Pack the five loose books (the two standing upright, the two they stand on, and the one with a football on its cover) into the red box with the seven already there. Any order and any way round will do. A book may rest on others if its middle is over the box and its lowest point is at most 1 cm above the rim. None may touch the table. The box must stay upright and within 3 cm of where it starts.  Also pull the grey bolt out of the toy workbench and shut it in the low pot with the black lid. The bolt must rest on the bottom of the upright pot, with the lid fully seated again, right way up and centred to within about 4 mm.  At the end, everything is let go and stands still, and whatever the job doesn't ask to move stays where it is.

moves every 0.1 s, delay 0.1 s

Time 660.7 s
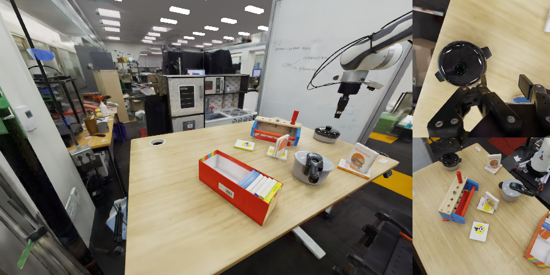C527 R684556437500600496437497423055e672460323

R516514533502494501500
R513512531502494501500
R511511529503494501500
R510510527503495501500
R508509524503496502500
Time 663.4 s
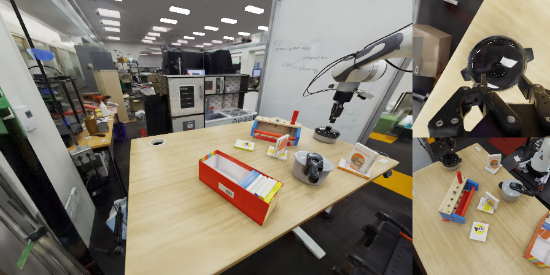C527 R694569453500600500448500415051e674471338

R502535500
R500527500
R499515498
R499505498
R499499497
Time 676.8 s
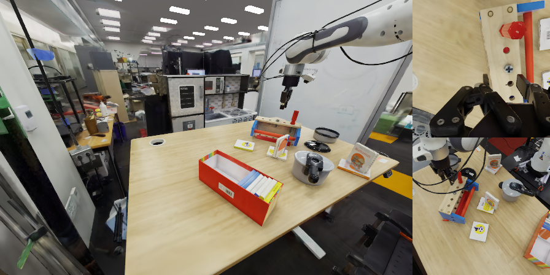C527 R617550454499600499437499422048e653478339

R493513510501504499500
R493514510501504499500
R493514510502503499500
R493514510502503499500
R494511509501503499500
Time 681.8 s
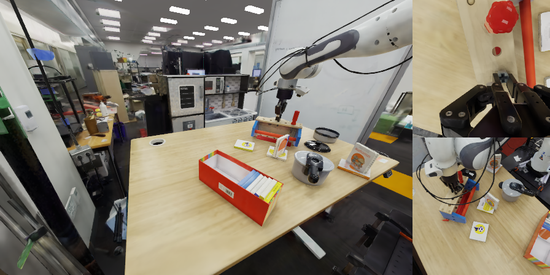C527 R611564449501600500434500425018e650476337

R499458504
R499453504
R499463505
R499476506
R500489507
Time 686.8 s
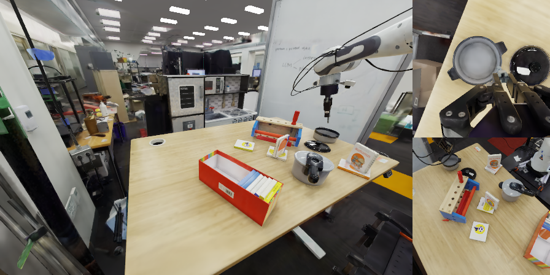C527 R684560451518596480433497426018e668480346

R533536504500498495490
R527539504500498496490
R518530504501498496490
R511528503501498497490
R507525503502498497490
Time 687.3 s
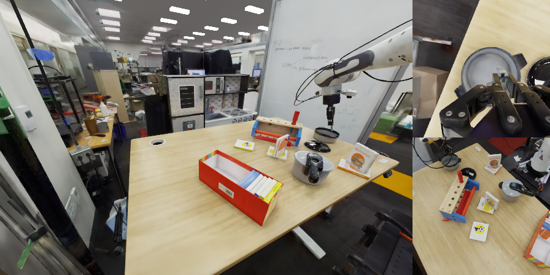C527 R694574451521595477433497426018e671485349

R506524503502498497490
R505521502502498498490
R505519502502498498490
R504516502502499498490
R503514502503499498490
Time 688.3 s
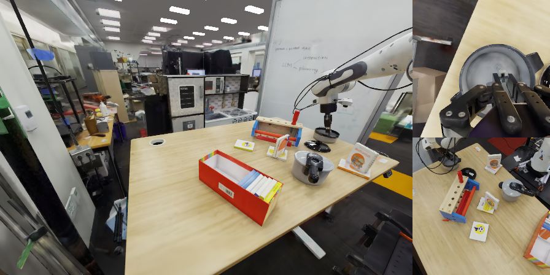C527 R695585452522595477434497425018e670488351

R502505502503499498490
R501503501503499498490
R501502501
R501502501
hold
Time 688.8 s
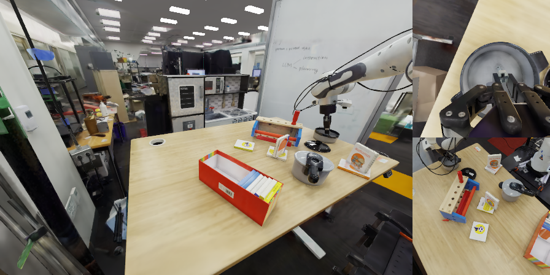C527 R695587453522595479434499425018e670489352

R501499498
R501497497
R501496497
R501496498
R501498499
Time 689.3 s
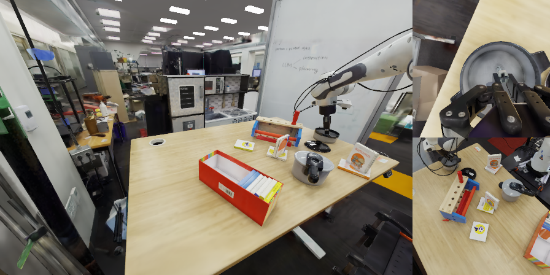C527 R695586452524595480435500424018e670488351

hold
hold
hold
hold
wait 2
R500501501500500500514
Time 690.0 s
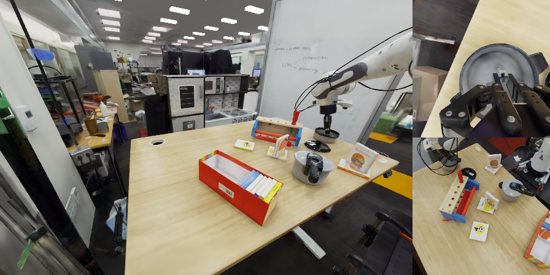C527 R695586452524595480434500425018e669487350

R500501501500500500514
R500501501500500500514
R500501501500500500505
hold
hold
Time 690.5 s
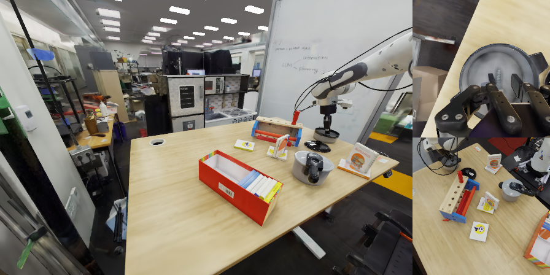C527 R695586452524595480434500425032e669487350

hold
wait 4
R500488501
R500475501
R494467496501499502500
R487463488502498504500
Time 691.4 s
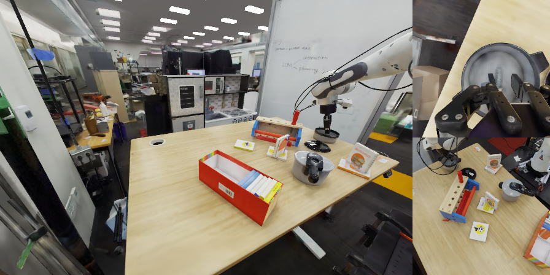C527 R695584453524595481434501424032e669486350

R477468477502496506506
R470477467502495508506
R465487461503494509510
R462493458504493510505
R461497457504493511509
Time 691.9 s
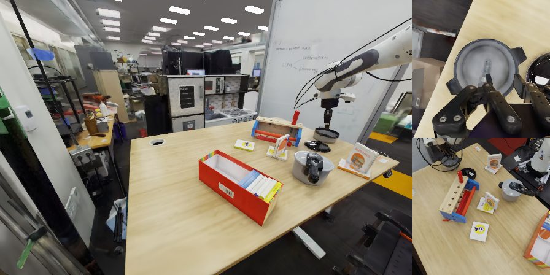C527 R688576449520597486437502423042e668477343

R461498456504493512505
R461499456505493512511
R462500457505494512505
R471499464504495510505
R474499467503495509500
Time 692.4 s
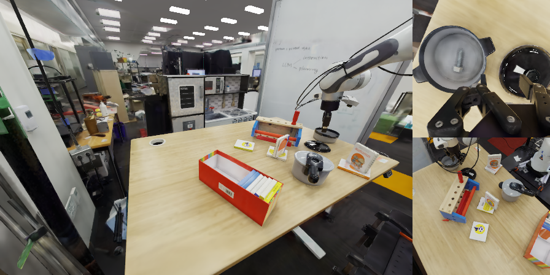C527 R676578439512599493442502419055e668466332

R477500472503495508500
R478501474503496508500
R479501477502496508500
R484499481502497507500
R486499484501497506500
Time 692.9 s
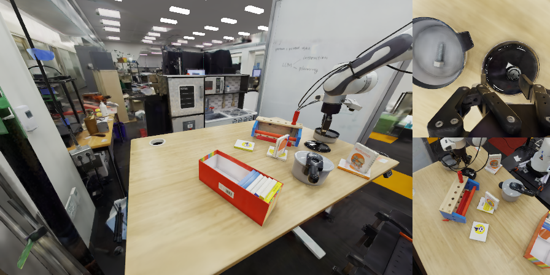C527 R670580432506600497444501417055e669462326

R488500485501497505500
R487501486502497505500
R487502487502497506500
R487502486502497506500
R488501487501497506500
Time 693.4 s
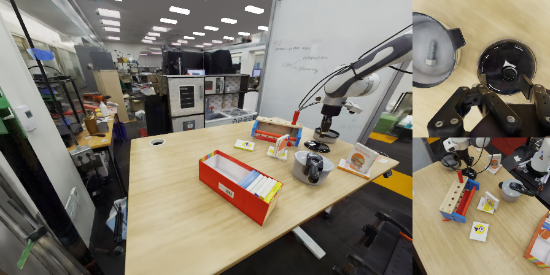C527 R668581430505600499445502416055e669461325

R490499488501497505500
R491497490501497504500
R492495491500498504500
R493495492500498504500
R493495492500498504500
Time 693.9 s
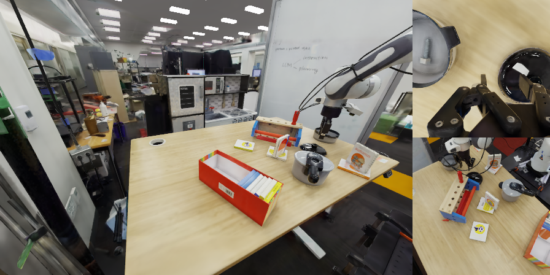C527 R667583429503600500446502416055e669460324

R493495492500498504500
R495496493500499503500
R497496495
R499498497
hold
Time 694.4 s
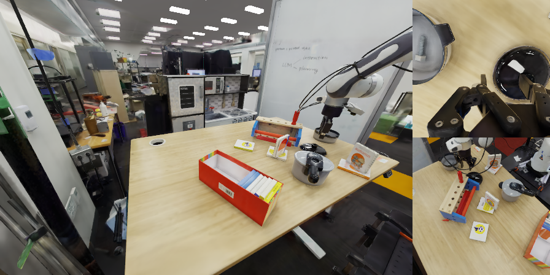C527 R665581427500600500447500415055e669459322

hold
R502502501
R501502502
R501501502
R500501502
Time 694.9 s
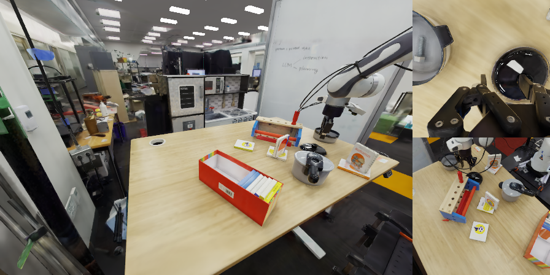C527 R665581426500600500447500415055e670458321

R500501502
R500501502
R500501502
R500501502
R493493497
R486484492
R479485486
R477487481
R479491477
R483495477
R489499480
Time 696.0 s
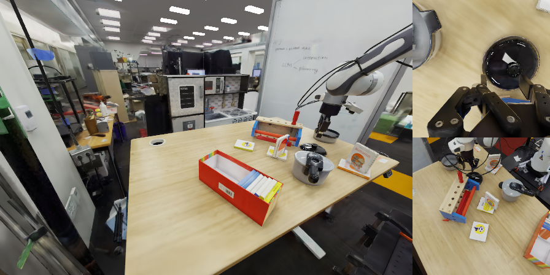C527 R657578423498600500449499414055e669457318

R493502484
R496504487
R497504490
R496504491
R496505491
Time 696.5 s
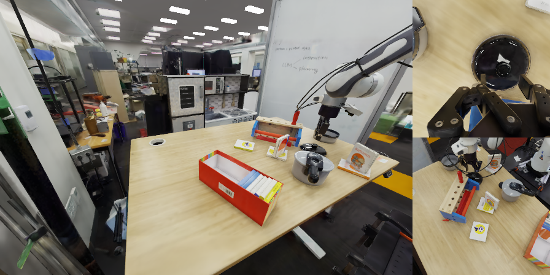C527 R655580420498600499448498414055e669456317

R496503492
R498501494
R499499495
R500498496
R500498496
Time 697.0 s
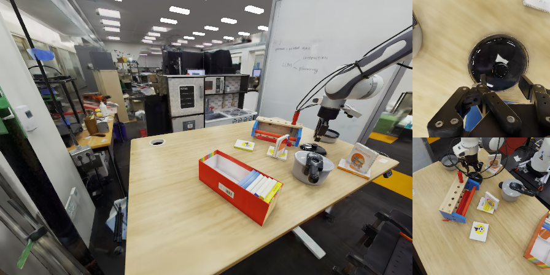C527 R653582419498600499448498414055e668456317

R500498496
R501498496
R502498497
R503498498
R503499499
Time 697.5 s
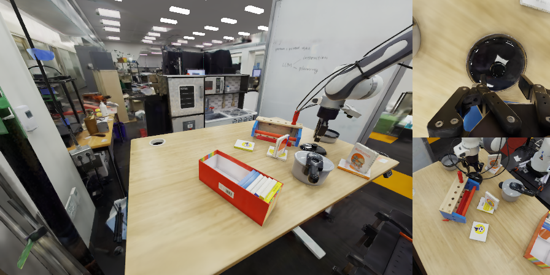C527 R653581418500600500447499415055e668456316

R503499500
hold
hold
hold
hold
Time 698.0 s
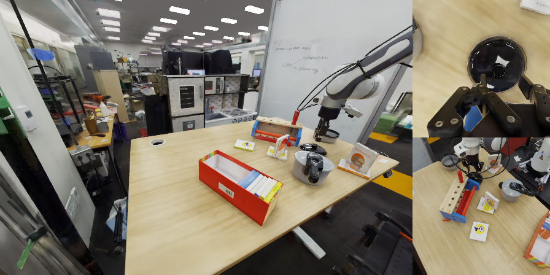C527 R654581418500600500447500415055e668456316

R499512501500499500494
R499524502500499500494
R500532502500499500493
R500536502
R499529503
R498519504
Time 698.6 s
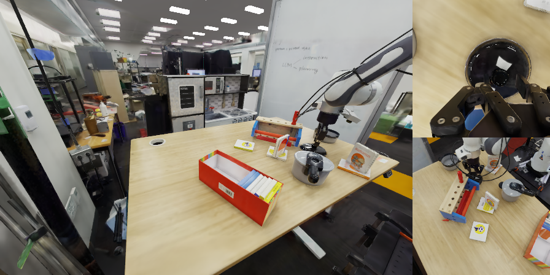C527 R654588417501600500447501415046e668457318

R497510505
R497505505
R497503504
R497503504500499501460
R497503504499499501460
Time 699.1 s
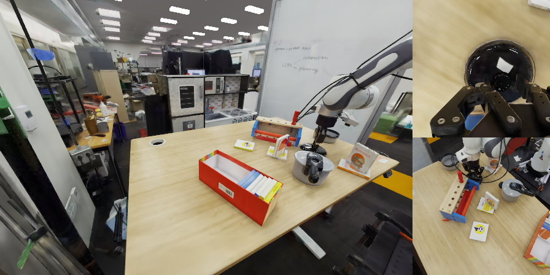C527 R654591417501600500447501415044e667458320

R497503504499499501460
R497503504499500501469
R497503504499500501471
R497503503499500501471
R498503502499500501471
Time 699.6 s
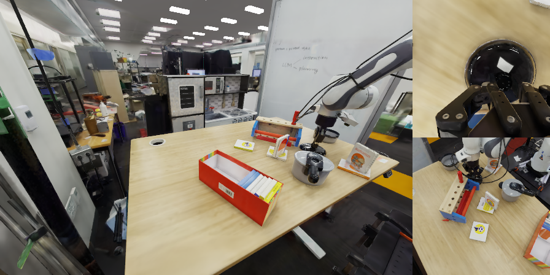C527 R654591418501600501448501415030e667458321

R499503500
R500503499
R500503498
R500503498
R500494498
R500486498
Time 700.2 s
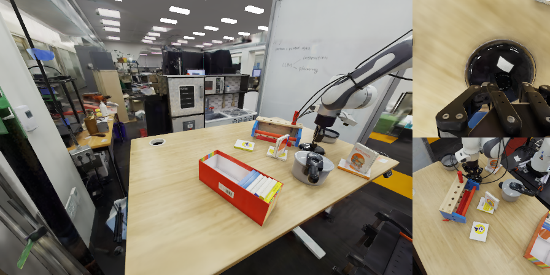C527 R653591419500600501448501415030e667459321

R500479498
R501474498
R502475499
R502478497
R503482496
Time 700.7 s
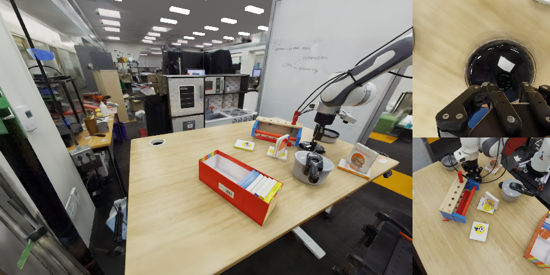C527 R653588419500600499448499415030e667459321

R503485495
R504486495
R504486495
R504487496
R503490496
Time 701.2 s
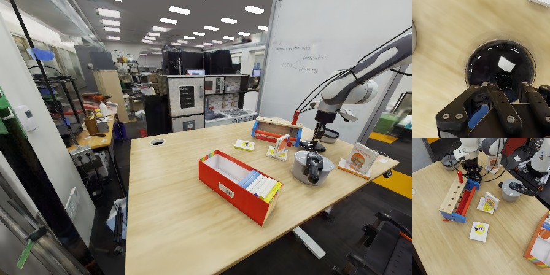C527 R653585419500600499448499415030e667458319

R503495496
R503500496
R502503496
R502503498
R502502500
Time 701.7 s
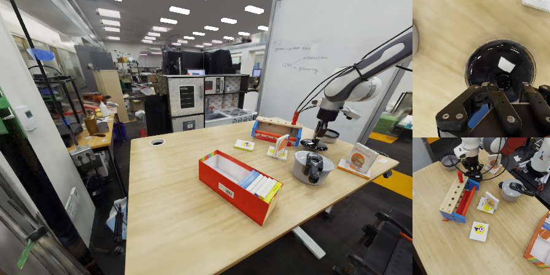C527 R653584418500600499448499415029e668457318

R501501502
R500500503
R500500503
R500500503
R500500503
R500500502
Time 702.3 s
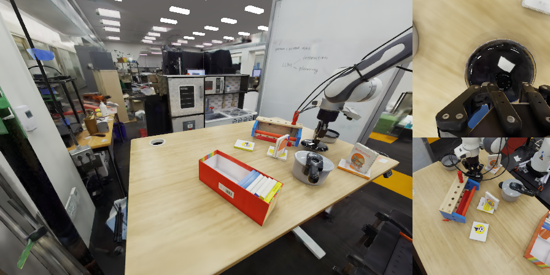C527 R654584418500600499448499415029e668457317

hold
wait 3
R504489504
R509478508
R517471515
R523467519
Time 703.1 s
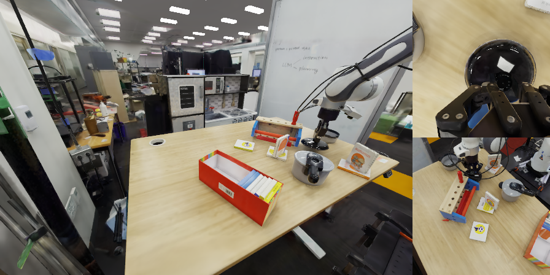C527 R655582420500600501447501415029e668456317

R529470523
R532474525498498501490
R534479527497497501490
R533484529497497501490
R532489532497497501490
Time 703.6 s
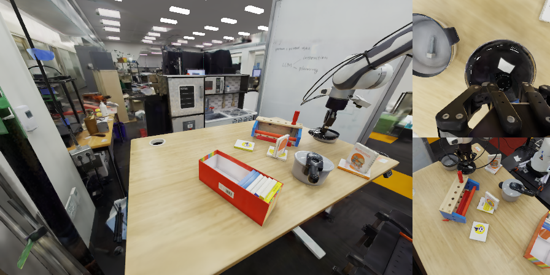C527 R667571428501600503446503416029e671456317

R531493534496497501490
R531496535496498502490
R530498537496498502490
R530500538497498503490
R529502538497497503490
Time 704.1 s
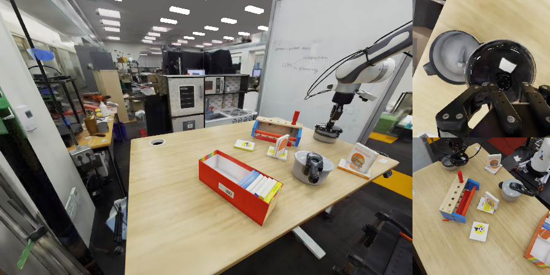C527 R681566438503600502446504416029e673459323

R528506537497497504490
R525508535497497504490
R518509530497498504490
R511513525497498504490
R506516521497497504490
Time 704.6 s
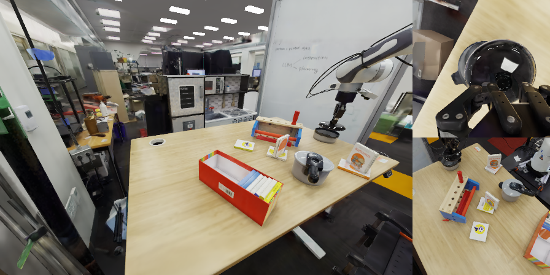C527 R694568448504600502445504416029e675466333

R503517517498497504490
R502515515498497504490
R500512513498498504490
R498511512499498505490
R496511510499498505490
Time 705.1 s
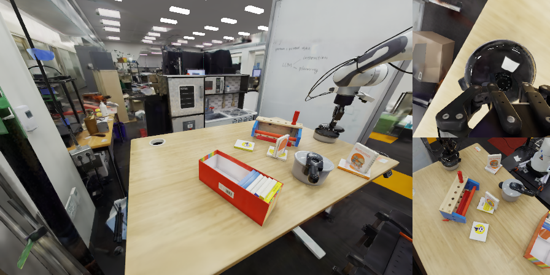C527 R696572451504600501446503416029e676470337

R495512508499497505490
R495513508499497504490
R495512509499497504490
R495509509500498504490
R494506510500498504490
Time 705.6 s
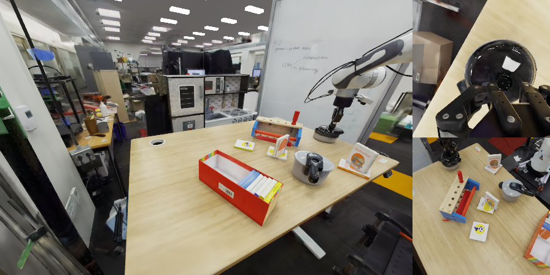C527 R697575451504600499446502416029e676471338

R494504510501498504490
R494504510501498504490
R494504510500498504490
R496504508500498504490
R498503506
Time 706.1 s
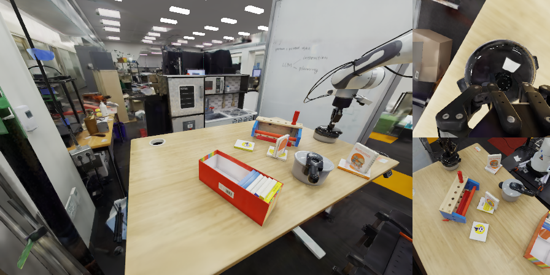C527 R696576453501600500447501415029e676472339

R499502502
hold
R498499498
R498498497
R498498497
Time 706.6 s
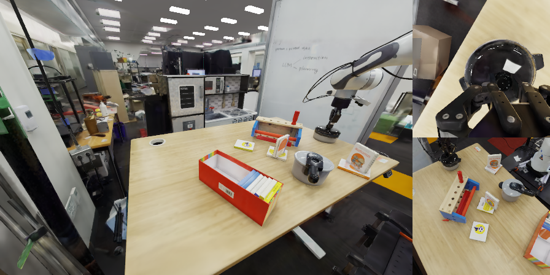C527 R695577454500600500448500415029e677474341

R499499497
R500499498
R500499498
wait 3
R500501498
R501504498
R501504498
R501504498
R500504498500500500519
R500504498500500500519
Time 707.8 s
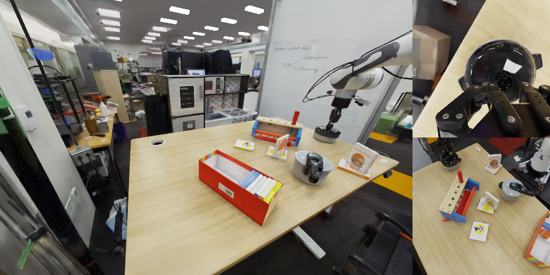C527 R695577454500600499448499415029e677474341

R499504498500500500519
R499503499500500499511
hold
hold
hold
